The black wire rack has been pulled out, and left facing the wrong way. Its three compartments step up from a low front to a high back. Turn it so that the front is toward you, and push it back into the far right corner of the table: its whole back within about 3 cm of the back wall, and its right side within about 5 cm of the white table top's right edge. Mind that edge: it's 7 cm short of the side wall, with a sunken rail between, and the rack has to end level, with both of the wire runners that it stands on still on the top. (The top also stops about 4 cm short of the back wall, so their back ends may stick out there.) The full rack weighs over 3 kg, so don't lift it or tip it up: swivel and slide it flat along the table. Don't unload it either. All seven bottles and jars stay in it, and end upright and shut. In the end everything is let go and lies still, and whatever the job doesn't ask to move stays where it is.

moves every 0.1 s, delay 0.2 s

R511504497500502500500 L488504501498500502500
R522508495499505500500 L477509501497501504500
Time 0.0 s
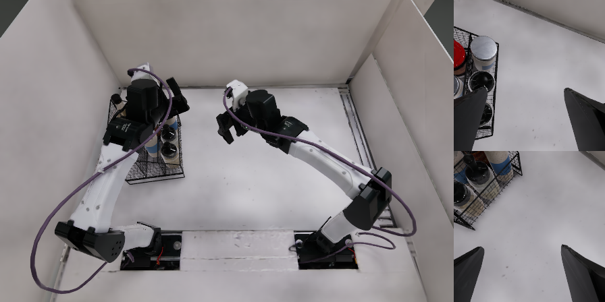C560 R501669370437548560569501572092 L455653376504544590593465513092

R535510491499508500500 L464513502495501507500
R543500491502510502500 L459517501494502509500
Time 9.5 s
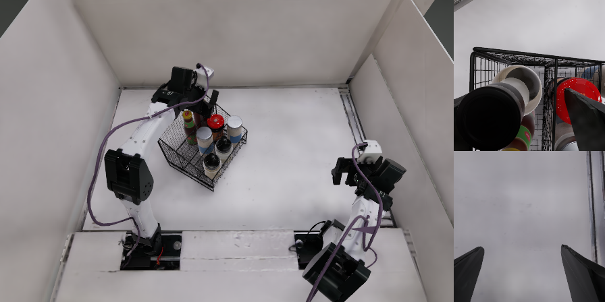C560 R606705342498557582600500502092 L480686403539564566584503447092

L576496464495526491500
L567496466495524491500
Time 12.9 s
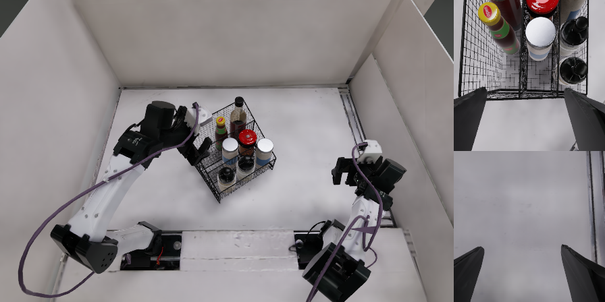C560 R606705342498557582600500502092 L479671351565559548557504418092

L494507490502503498500
L495506492502503498500
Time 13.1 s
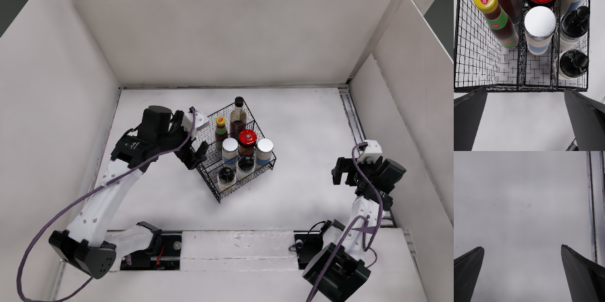C560 R606705342498557582600500502092 L477673349565559548557504418092

L496506492501503499500
L496506493501502499500
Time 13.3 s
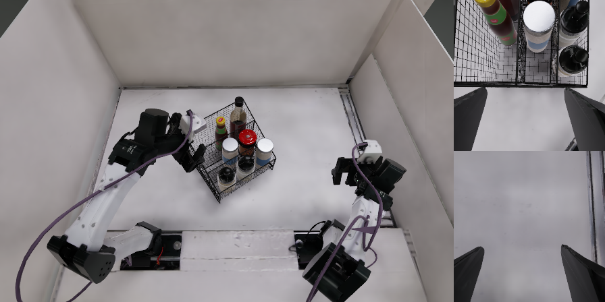C560 R606705342498557582600500502092 L475674347565559548557504418092

L496506493
L497506494
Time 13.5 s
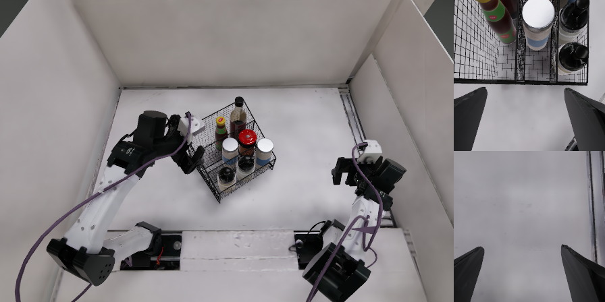C560 R606705342498557582600500502092 L475674347565558548557504418092

L498504496
L500503497
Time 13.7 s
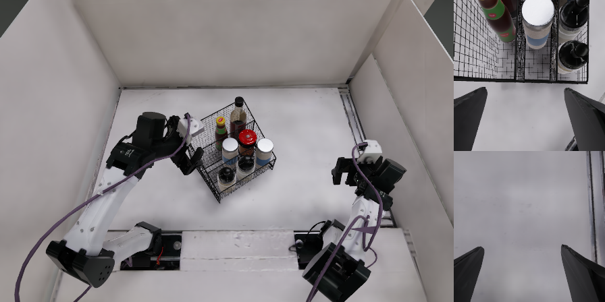C560 R606705342498557582600500502092 L474675346565559548557504418092

L501503497
L501504497
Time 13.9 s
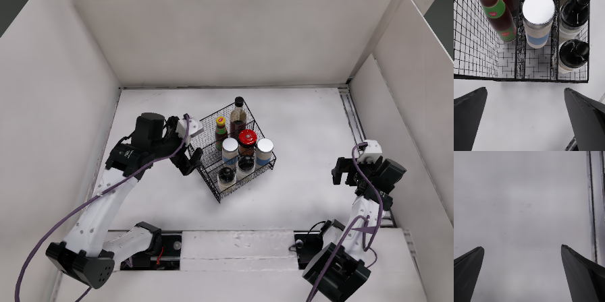C560 R606705342498557582600500502092 L474674346565558548557504418092

L501504497
L501503497
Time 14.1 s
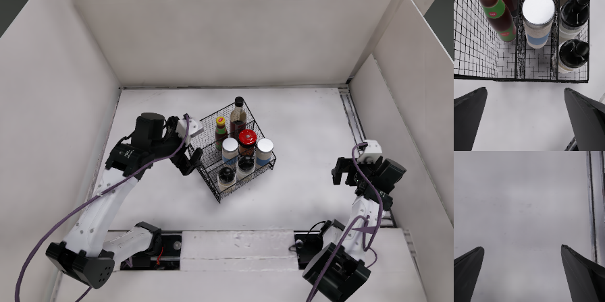C560 R606705342498557582600500502092 L474675346565558548557504418092

hold
hold
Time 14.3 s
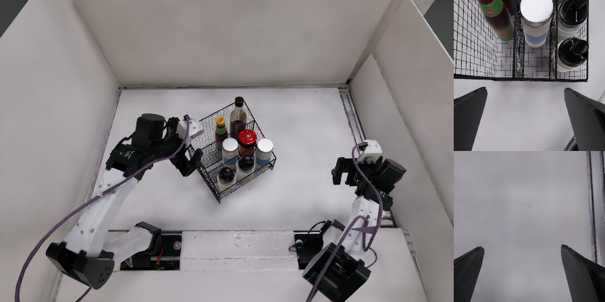C560 R606705342498557582600500502092 L474676345566559547556503417092

hold
hold
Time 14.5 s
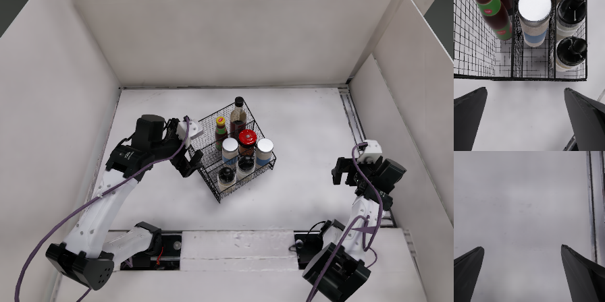C560 R606705342498557582600500502092 L474675345566558547556504417092

hold
hold
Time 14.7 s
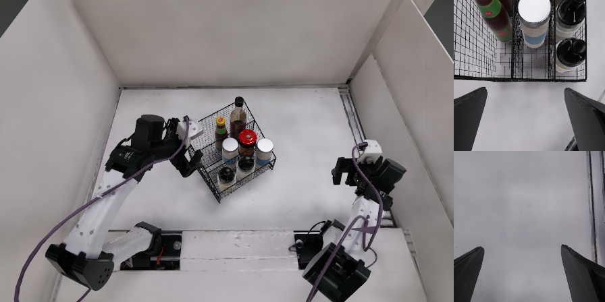C560 R606705342498557582600500502092 L474675345567558547555504417092

hold
L492506494502500498500
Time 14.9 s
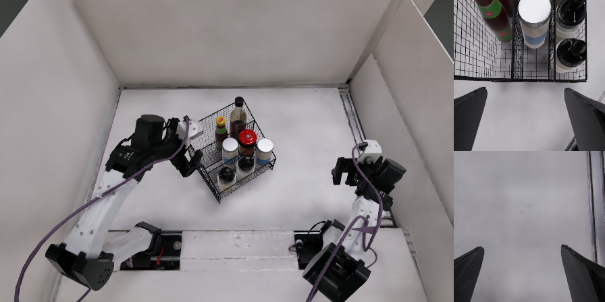C560 R606705342498557582600500502092 L474675345567558547555504417092

L484512488503499496500
L479524487503500494500
L481528489505501493500
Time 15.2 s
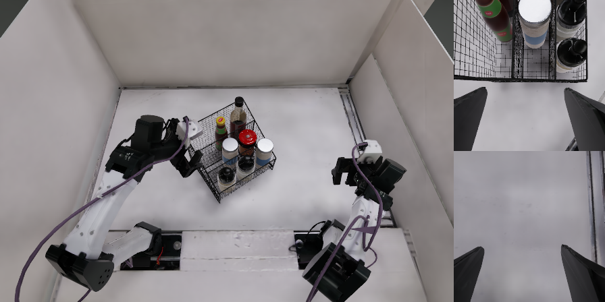C560 R606705342498557582600500502092 L472678344567557548557503418092

L486534494505503492500
L494524497504505494500
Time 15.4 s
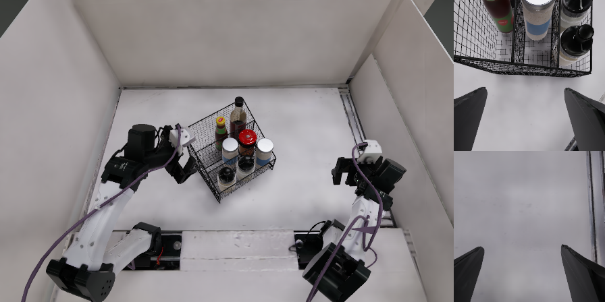C560 R606705342498557582600500502092 L467682342567554551559503419092

L500523503504506494500
L504523508505506493500
